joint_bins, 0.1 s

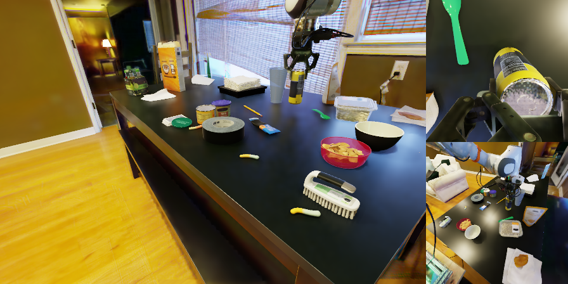R joints -28 49 0 -70 0 121 20, 673 -349 154, 1 0 -100, 73 68 1, 59. Camera 169 512 327, 71 -53 -45, -62 -78 -6

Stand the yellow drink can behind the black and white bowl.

128 128 128 128 128 128 128 52
